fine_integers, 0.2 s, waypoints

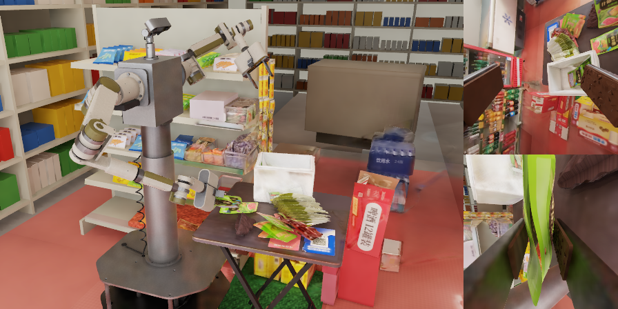R 392 -180 129, 13 80 -59, 5 -60 -80, 26. L 450 226 556, 61 -40 -68, -76 -7 -64, 83. Camera 990 -1678 909, -32 88 -34, 94 34 0
39206,-18021,12901,-22026,212,-1708,2597,44994,22552,55573,-18360,20050,-11419,8343

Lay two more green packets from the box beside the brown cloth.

38659,-17754,11879,-22021,206,-1819,2166,45130,22432,55409,-18372,20026,-11410,8400
